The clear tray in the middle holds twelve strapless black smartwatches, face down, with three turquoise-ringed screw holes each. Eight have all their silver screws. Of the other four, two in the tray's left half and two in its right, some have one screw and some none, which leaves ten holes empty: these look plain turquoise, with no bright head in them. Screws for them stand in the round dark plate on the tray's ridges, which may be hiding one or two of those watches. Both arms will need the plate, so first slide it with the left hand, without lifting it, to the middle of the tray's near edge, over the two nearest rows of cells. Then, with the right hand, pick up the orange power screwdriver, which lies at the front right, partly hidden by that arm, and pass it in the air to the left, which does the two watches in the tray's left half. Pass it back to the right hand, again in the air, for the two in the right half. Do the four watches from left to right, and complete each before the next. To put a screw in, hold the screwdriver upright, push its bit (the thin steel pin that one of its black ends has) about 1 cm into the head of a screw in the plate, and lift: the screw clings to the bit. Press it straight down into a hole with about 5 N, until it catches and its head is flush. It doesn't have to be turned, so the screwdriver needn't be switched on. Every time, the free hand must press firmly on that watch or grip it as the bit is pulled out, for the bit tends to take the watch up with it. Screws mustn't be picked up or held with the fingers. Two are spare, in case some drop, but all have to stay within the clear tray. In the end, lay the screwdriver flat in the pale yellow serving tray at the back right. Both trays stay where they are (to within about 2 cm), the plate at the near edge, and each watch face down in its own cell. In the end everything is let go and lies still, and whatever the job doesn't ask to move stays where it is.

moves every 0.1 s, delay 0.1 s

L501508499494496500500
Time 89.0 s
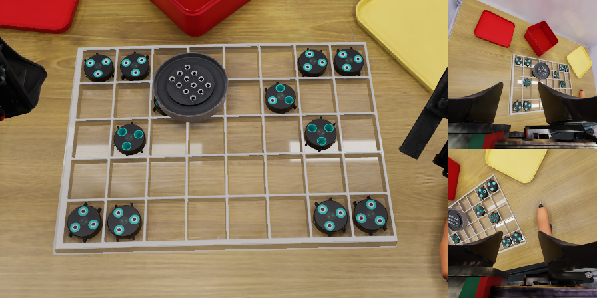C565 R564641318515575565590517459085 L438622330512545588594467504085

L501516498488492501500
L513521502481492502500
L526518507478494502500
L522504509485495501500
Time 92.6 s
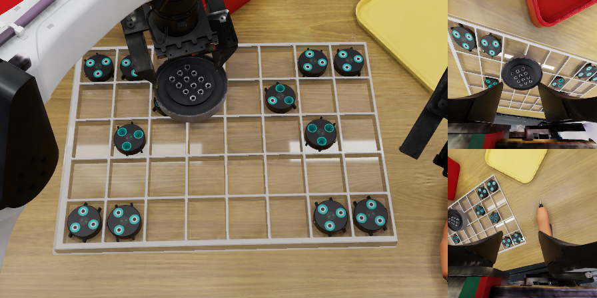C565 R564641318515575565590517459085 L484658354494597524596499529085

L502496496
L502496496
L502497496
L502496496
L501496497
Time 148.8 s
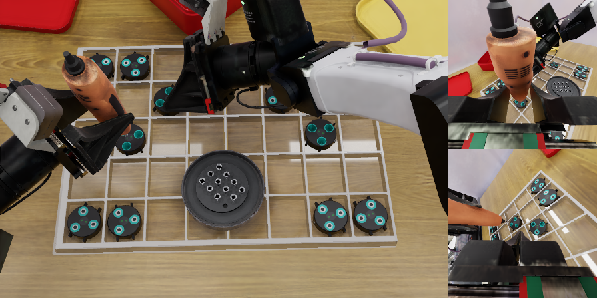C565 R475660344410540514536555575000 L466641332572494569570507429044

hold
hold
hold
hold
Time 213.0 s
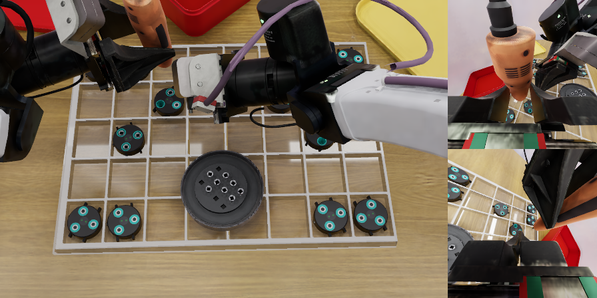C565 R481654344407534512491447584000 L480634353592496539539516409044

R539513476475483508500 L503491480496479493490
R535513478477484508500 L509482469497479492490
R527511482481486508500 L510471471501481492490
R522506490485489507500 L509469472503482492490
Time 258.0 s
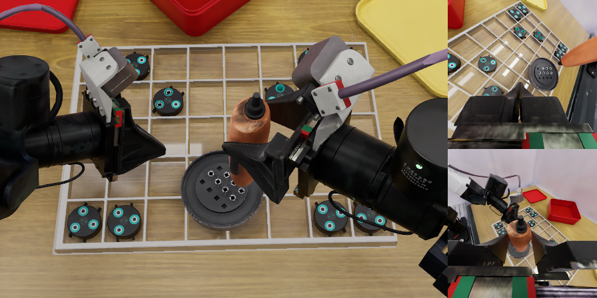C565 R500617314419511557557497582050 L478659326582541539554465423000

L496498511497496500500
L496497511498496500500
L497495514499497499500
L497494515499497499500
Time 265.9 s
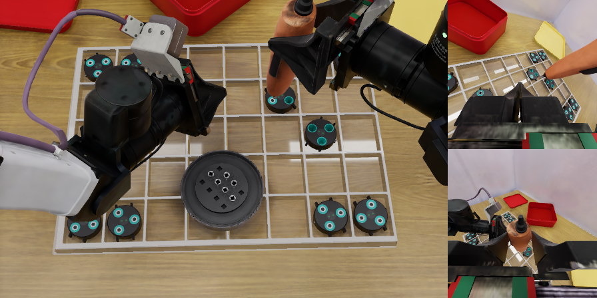C565 R514619347425506565565499576050 L498658348557524579580459455000

R499500520502498498490 L501503506501495498500
R499500519502499498490 L502504504500497499500
R499498517 L503505503
R498496514502499499490 L504506501
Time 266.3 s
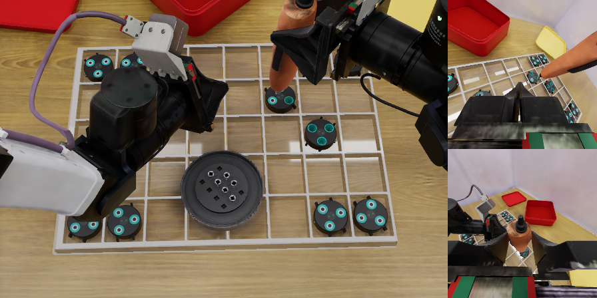C565 R515622351424508565565500576050 L498657350555522581580459457000

R498495514 L504506500
R499494514503500499490 L503507500
R499495515 L503507500
R498495513502500499490 L502507500
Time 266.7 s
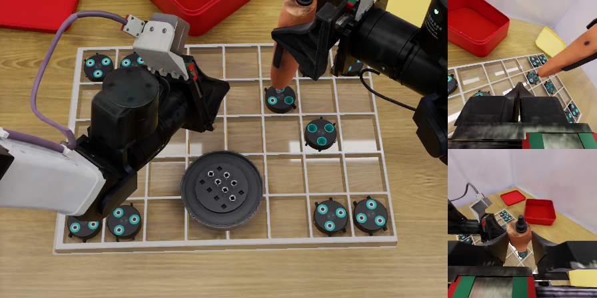C565 R515624353424509565565500576050 L498657350554522581580459457000

R498494512503500499490 L502507500
R498492509503500499490 L501503500
R498491508503499499490
R498491507503499499490 L500498501
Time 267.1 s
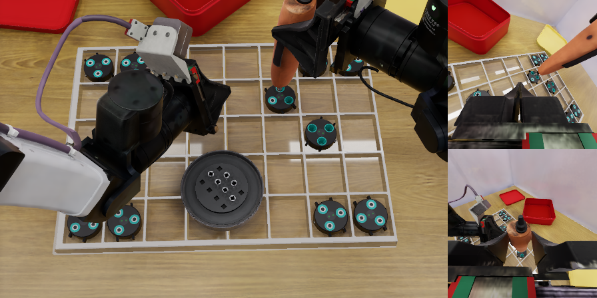C565 R516625355425510565566501576050 L499659350554524581581459458000

R498491507503499499490 L500498501
R498494506
R499499503
R500504501
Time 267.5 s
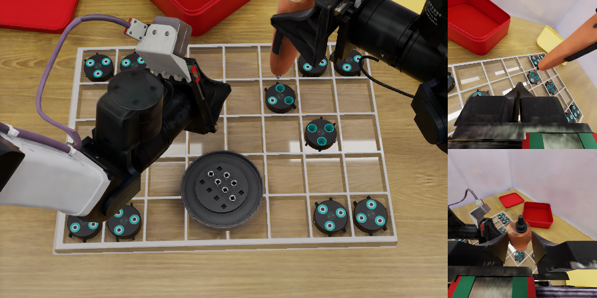C565 R515621357424507565565498576050 L499659350554523581581458458000

R500506499
R500505499
R500503499
hold
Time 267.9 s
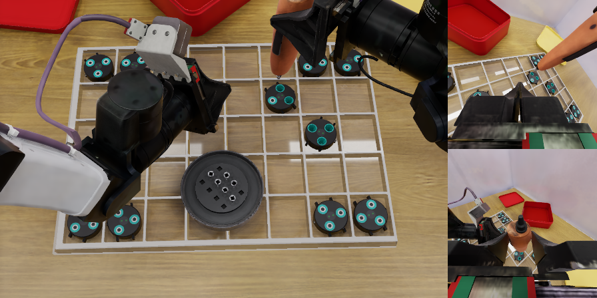C565 R515622357424508565565498576050 L499659350554523581581458458000

hold
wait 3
L508503500499498500500
L516505500498495501500
L529505497498497501500
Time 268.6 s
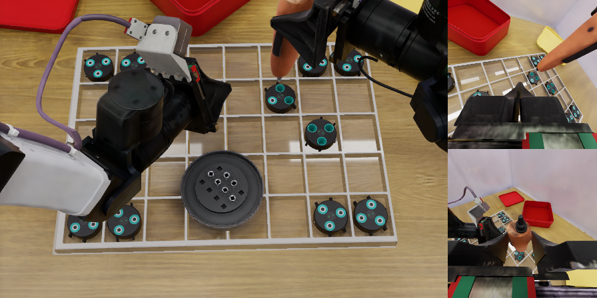C565 R515623357424509565565498576050 L500658350553522582581458458000

L538507493498499501500
L535509492497500502500
L529511498497499502500
L524512503497499502500
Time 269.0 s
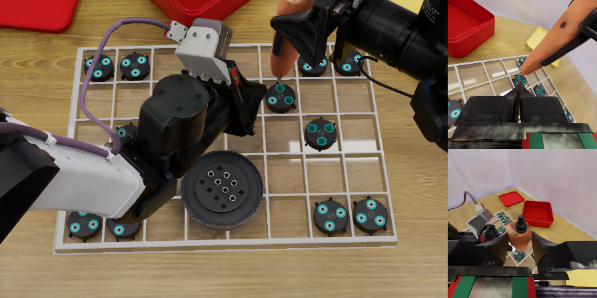C565 R515623357424509565565498576050 L513657348555520581579458456000

L514514509497498502500
R500500500501500499490 L507516509497498502500
R500503501 L500515505497498503500
R500505501500500498490 L498512502497498502500
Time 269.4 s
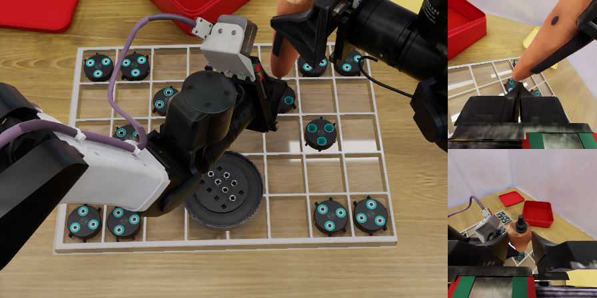C565 R515623357424509565565498576050 L519658350555520581579457456000

R500511502499500498490 L497509501497498502500
R499516503498500498490 L497508501498499502500
R499519503497500498490 L497510500497499502500
R499518503497500498490 L496513500497499503500
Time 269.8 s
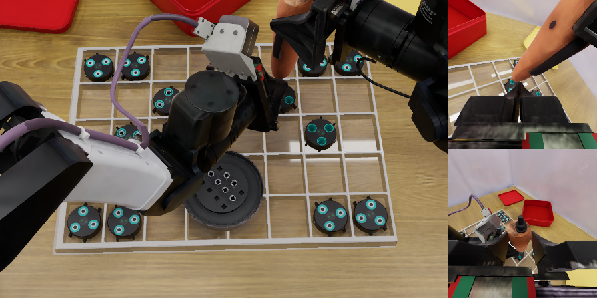C565 R515625357424510564565498576050 L519659351555521581580457457000

R500517502496500498490 L496514500497499503500
R500517501496501498490 L496516500497499503500
R500520500495501498490 L496520499497499504500
R501523499494501497490 L495523499496499504500
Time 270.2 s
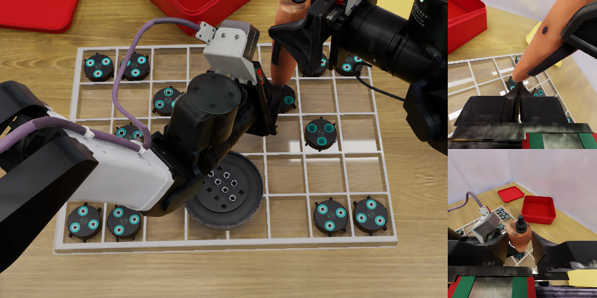C565 R515629358424513564565499576050 L518662350554524580580458458000

R502528496492501497490 L492529496494499506500
R503533493490501496490 L490533493493499508500
R504540490487501495490 L487537490491499509500
R505548488485501494490 L484545487490499511500
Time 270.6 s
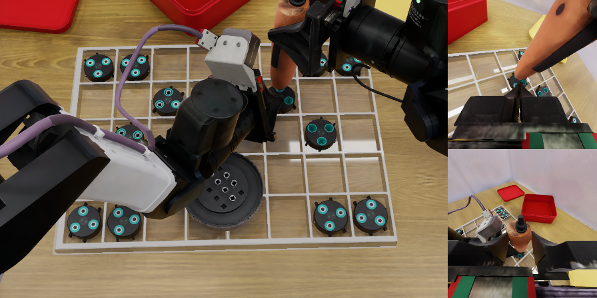C565 R515630358424514564565500576050 L518666350554527580582459459000

R505551487484501494490 L482550485489499512500
R505554486483501494490 L481554484488499513500
R505553486484500494490 L480554483487499513500
R505551487484501494490 L480554483487499514500
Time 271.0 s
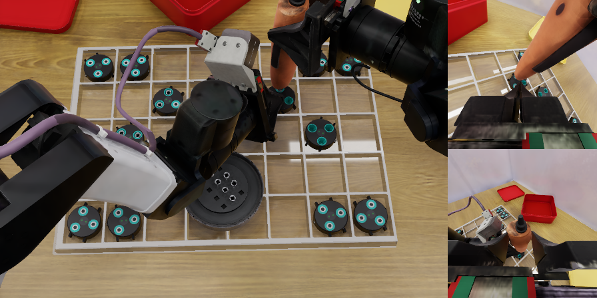C565 R515630358424513564564500576050 L518666350554526580581459459000

R504541489488501495490 L480553482487500514500
R504530492491501496490 L480553482487500514500
R503516495495501498490 L480554482487500514500
R502502498499501499490 L480554482487500514500
R501502498 L480553482486500514500
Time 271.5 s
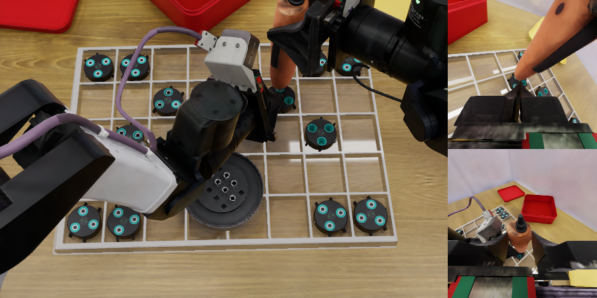C565 R515630358424513564564500577050 L518666350554525580581458459000

R501496497500501499490 L480554482486500514500
R502490497502501500490 L480554482486500515500
R502485496503501500490 L480553482487500514500
R503480496504501501490 L480551482487500514500
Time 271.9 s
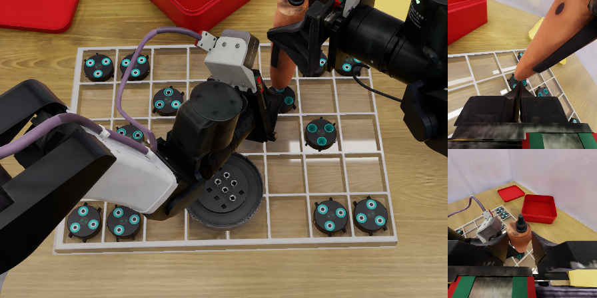C565 R515630358424513564564500577050 L518667350554525581581458459000

R503474494506501501490 L480551482487500514500
R503470494507501502490 L480551482486500514500
R502470494507501502490 L480551482486500514500
R502474494506501502490 L480551482486500514500
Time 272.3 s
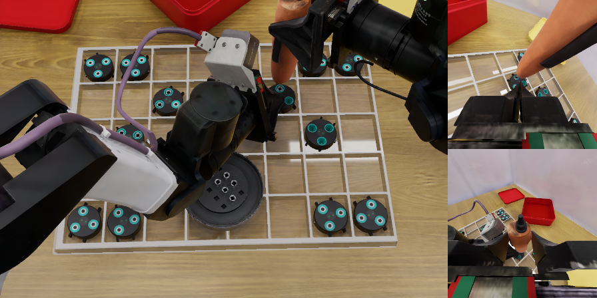C565 R515626357424510564564498577050 L518666350554524581581458458000

R502481495505501501490 L480551482487500514500
R502483496504501501490 L480551482486500514500
R503483496504501501490 L481551481487500514500
R503481496504501501490 L481551482486500514500
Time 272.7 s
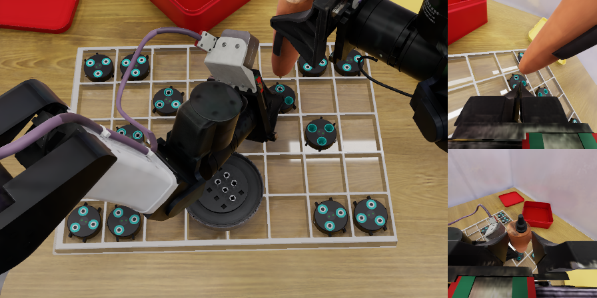C565 R515622357424508564564496576050 L518667350554524581581458458000

R503480495505501501490 L480551482487500514500
R502480495505500501490 L480551482487500514500
R502483496504501501490 L480551482487500514500
R501487496503501501490 L480551482486500514500
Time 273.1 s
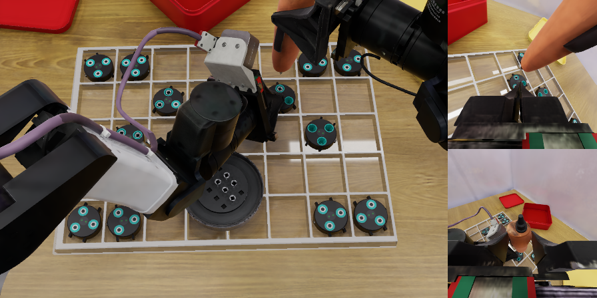C565 R515620356424506565564495576050 L518667350554524581581458458000

R501488497503501500490 L480551482486500514500
R501489497 L480551482486500514500
R502489497503501501490 L481551481486500514500
R502488497503501501490 L481551481486500514500
R502489498503501501490 L481551481486500514500
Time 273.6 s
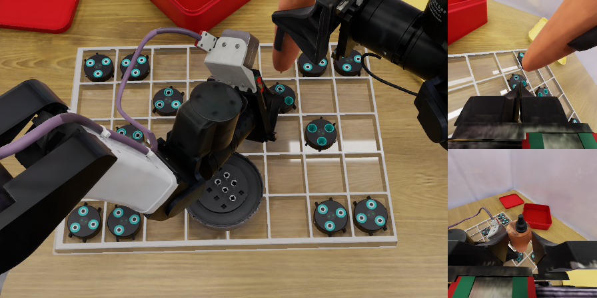C565 R515619356424506565564495576050 L518667350554524581581458458000

R502493499 L480551482487500514500
L480551482487500514500
R501504501 L480551482487500514500
R500504501 L480551482486500514500
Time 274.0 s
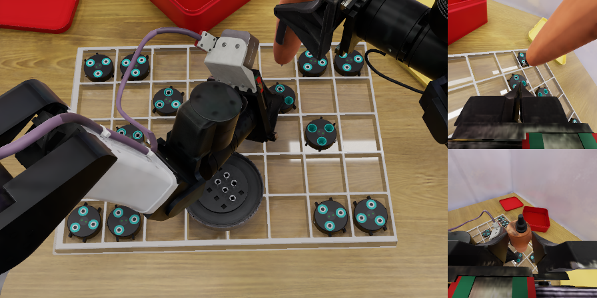C565 R516615355424503565565493576050 L518667350554524581581458458000

R500504501 L480551482486500514500
R500504500 L480551482486500514500
R500504500 L480551482486500514500
R500504500 L480551481486500514500
R500504500 L481551481487500514500
R500504500 L481551481487500514500
R499503500 L480551482486500514500
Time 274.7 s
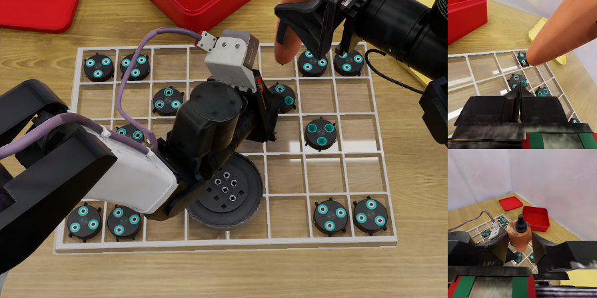C565 R516616356424504565565493576050 L518667350554524581581458458000

R499502500 L480551482486500514500
L480551482486500514500
L480551482486500514500
L480551482486500514500
R500502501 L480551482486500514500
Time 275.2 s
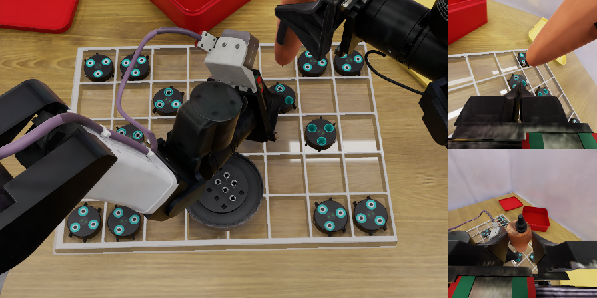C565 R516616356424503565565493576050 L518666350554524581581458458000

R500503501 L481551481486500514500
R500502501 L481551481486500514500
L481551481486500514500
L480551482486500514500
L480551482486500514500
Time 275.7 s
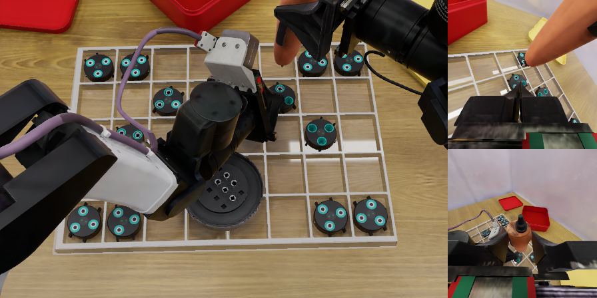C565 R516616356424504565565494576050 L518666350554524581581458459000

L480551482487500514500
L485537486490500511500
L489523491493500507500
L490519493494499506500
L494507496497499504500
L497497500498499502500
L497494500
L497492500499499502500
L496487498
L496482497
L497472488499504502500
L499463479499509501500
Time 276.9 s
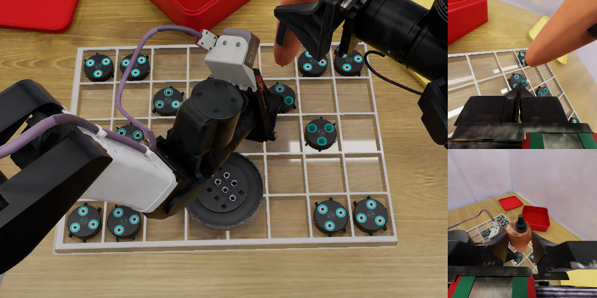C565 R516616356424504565565494576050 L518666350553527580582459459000

L493463473498516501500
L486469469496521502500
R500500499 L474484470494525505500
R501501499499501500490 L463496472492527508500
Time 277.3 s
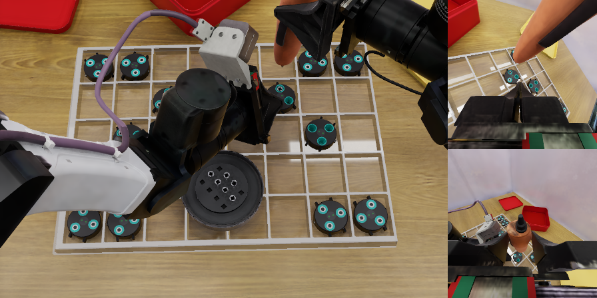C565 R516616356424504565565494576050 L516658343562530572577458452000

R497500486498501500490 L457501473491528509500
R494499473497500501490 L459502469490530508500
R491498459496499501490 L465500467491529507500
R487493450497498502490 L469500466492528506500
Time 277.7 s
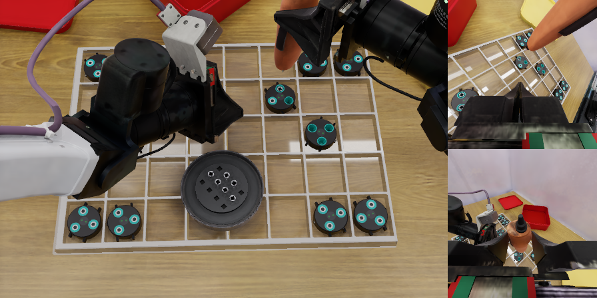C565 R515618353425505566566494575050 L502659340572543555570458442000

R487490452497498503490 L473500467493526505500
R489492454497499503490 L474496472494524503500
R490497455496500503490 L474490478496522502500
R492501458495500502490 L476484484498519501500
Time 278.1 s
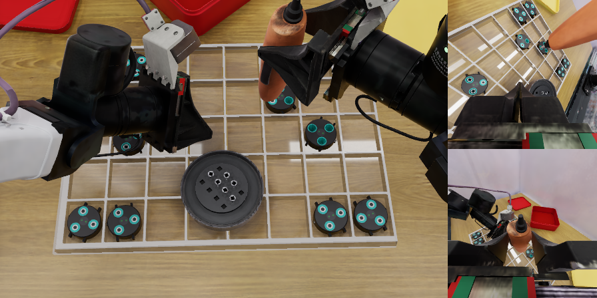C565 R510613338422503562562494578050 L492663333577553535561456434000

R490501457495500502490 L480476494502516499500
R490500459496500502490 L483474500503513498500
R492501464496501501490 L486474503504511497500
R492506469495501500490 L491477502504509497500
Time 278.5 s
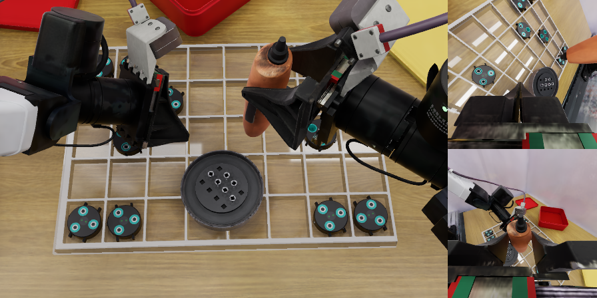C565 R505612325420502560559496580050 L485662333579556526555455430000

R494510477495501499490 L496482498504507497500
R494513482495502499490 L500485496503506497500
R495515484495501499490 L501485497503505497500
R497512487495501499490 L501484499503504497500
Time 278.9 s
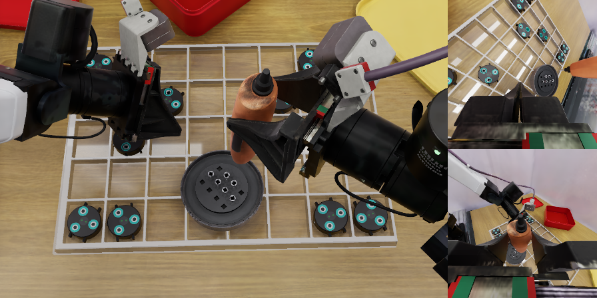C565 R501613317419503558558496581050 L483660333580556523552455428000

R498507489496501500490 L501484500504504497500
R499504491497501500490 L501484501504503497500
R498504490 L500487502504502497500
R497506489497500501490 L500491501502501498500
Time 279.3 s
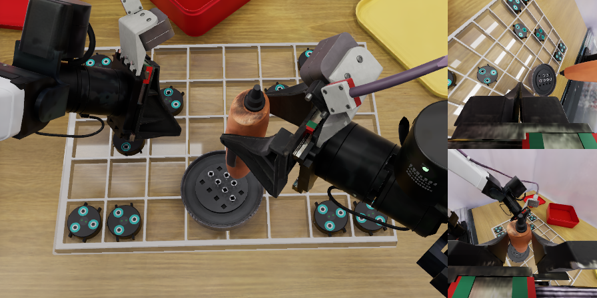C565 R500615314418505558558497582050 L483658333581554521549455426000

R497506489497499500490 L500496501
R498506491
R500503494
R501502496
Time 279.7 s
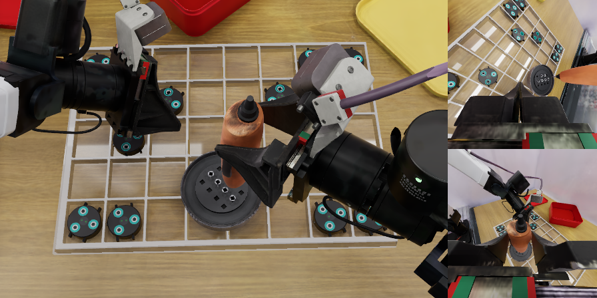C565 R498616312418507556556497583050 L483656333583552521548455424000

R501502496
R501502496
R501502496
R501501496
R501501498
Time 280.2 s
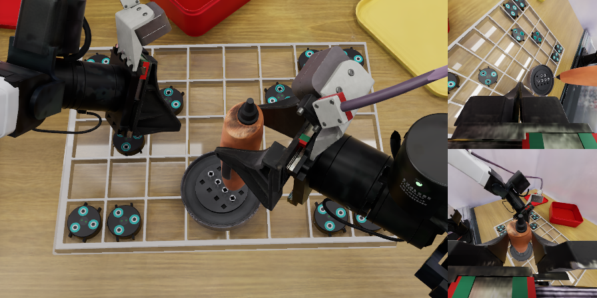C565 R499616312418507557557498582050 L483656333582552521548455424000

hold
hold
hold
hold
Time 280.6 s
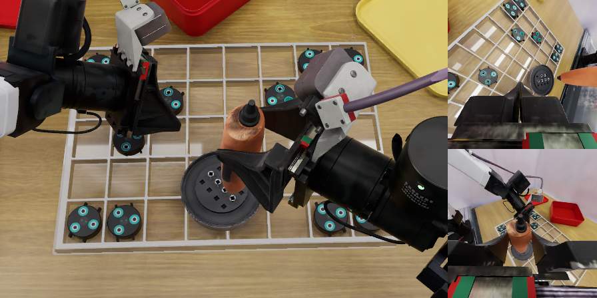C565 R499616311418507557557499582050 L483656333582552521548455424000

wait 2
R499501501
R498502501501501501490
R497504500500500501490
R496507500
R495503501
R495499502
R496495502
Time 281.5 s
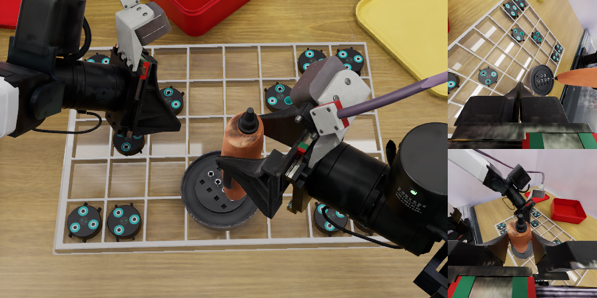C565 R499619311418509557557500582050 L483656333582552521548455424000

R497493502
R497494502
R497495501
R498497501
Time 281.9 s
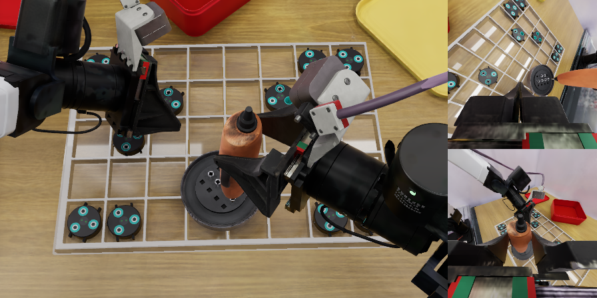C565 R498618311418507557557500582050 L483656333582552522548456424000

hold
hold
hold
hold
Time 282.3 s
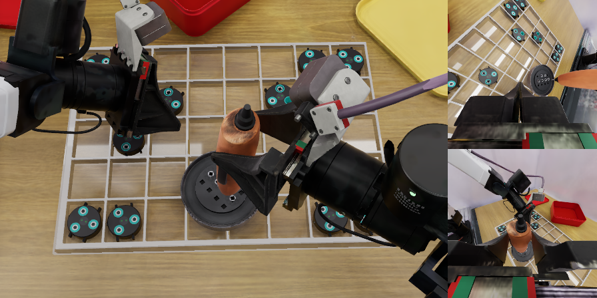C565 R498618311418506557557500582050 L483656333582553522548456424000

hold
R500503500499500498490
R501504500
R500507500498500497490
R500509501498500496490
R499513501497500495490
R499516502496500495490
R499517502496500494490
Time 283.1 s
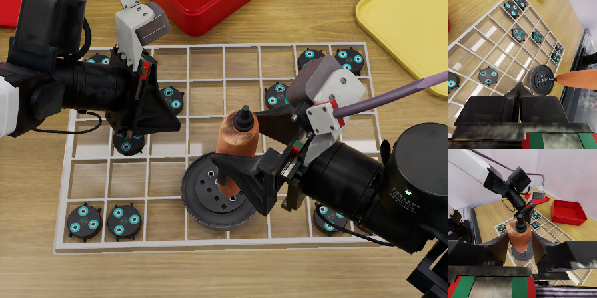C565 R497619311418507557557500582050 L483656333582553522548456425000

R499517502496500494490
R500519501496500494490
R501521500495500493490
R503527498494500492490
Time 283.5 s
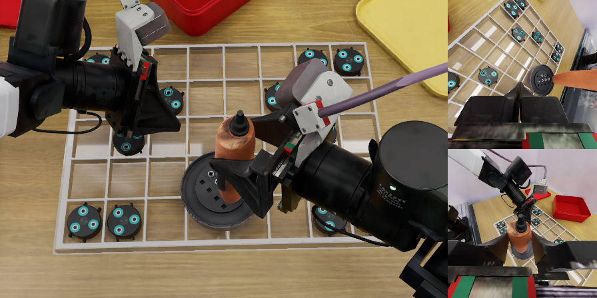C565 R497623312418512556557501582050 L483656333582553522548456425000

R505534496492500490490
R506538495492500489490
R508542494491500488490
R507537495492500489490
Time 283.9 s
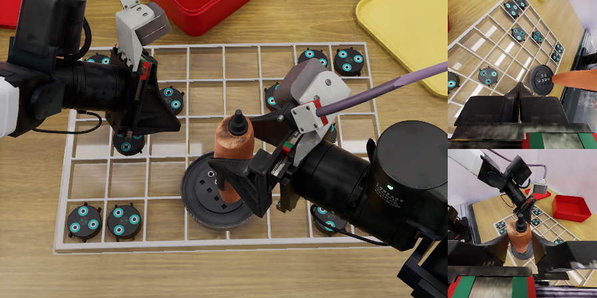C565 R497624312418512557557501582050 L483656333582553522548456425000

R506533495493500491490
R505521496495500493490
R503510498498500496490
R503503498499500497490
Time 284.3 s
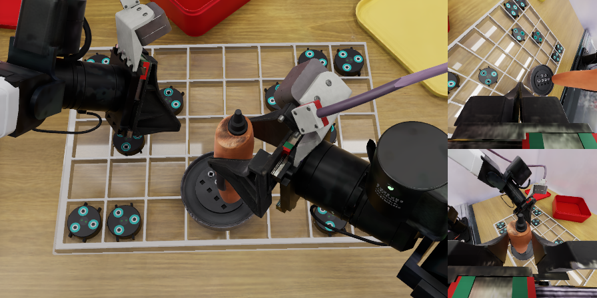C565 R496624312418511557557501582050 L483656333582553522548455425000

R503496498500500499490
R504492497501500500490
R504487497502500501490
R506480495504500503490
R506475494505500504490
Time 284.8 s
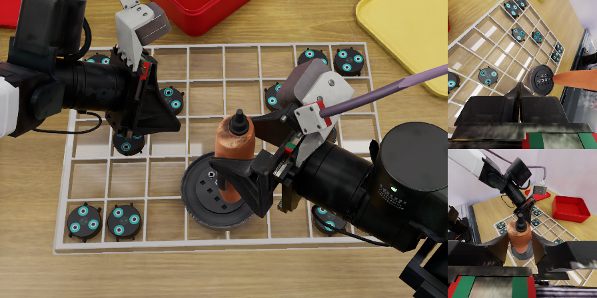C565 R497622312418510557557501582050 L483656333582553522548455425000

R508468495507500506490 L501499502501499500500
R509464497508500507490 L501497504501498499500
R514472512507503505490 L504494512502494497500
R518479527507507503490 L507490519503491495500
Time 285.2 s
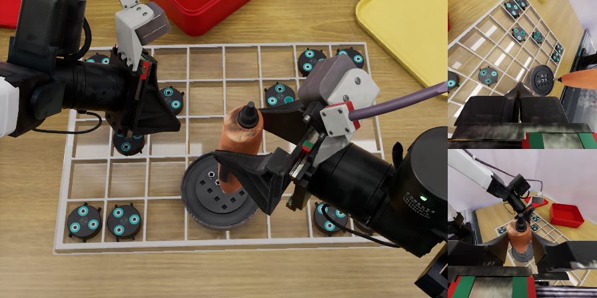C565 R499615311418502557557499582050 L483656333582553522549455426000

R519485534506508502490 L508488522504490495500
R519486539506509502490 L515491524503488493500
R517485540506509502490 L521493525502487492500
R517482542507509502490 L526495527502485491500
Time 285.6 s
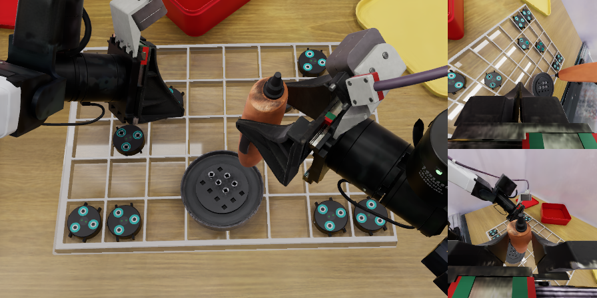C565 R505615320425502566566499575050 L484655339581549531555453431000

R511478531507505502490 L523495518502490492500
R511476532508505502490 L525495518502489492500
R511477534508504502490 L527495520502488491500
R512480538507505501490 L529498521501487491500
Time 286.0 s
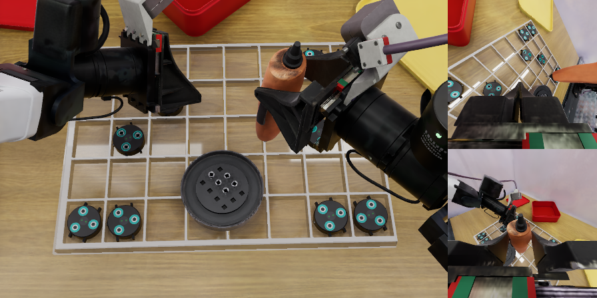C565 R511617330431502572572500569050 L490655344580545539559448439000

R514488541505504500490 L535502519500489491500
R511493537504502499490 L535500518501490492500
R507491528504500499490 L529494517504492493500
R504492523504499499490 L522488514505495494500
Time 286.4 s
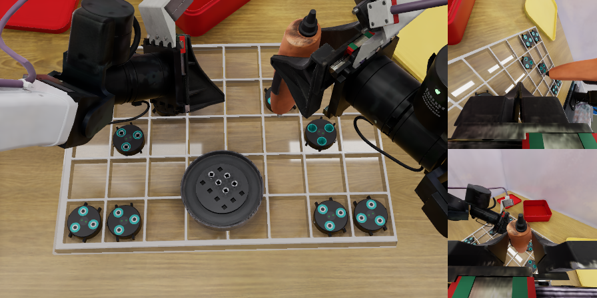C565 R516620342436505577577500564050 L498661347578544544562442448000

R503490519504498499490 L514484511506497495500
R502489519505498500490 L511484510506498496500
R504489519504499500490 L510487507506499497500
R503488516505498500490 L510489506506500498500
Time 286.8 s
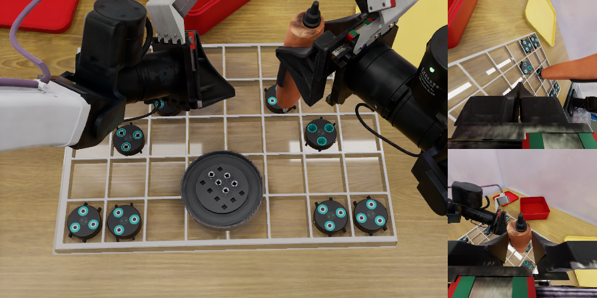C565 R518624347437508578578501563050 L501660349577542547563440450000

R502486513505498500490 L510490504506500498500
R501485513505498500490 L510490504505500498500
R501485512505498500490 L510489504506501498500
R501486513505499499490 L510489503505501498500
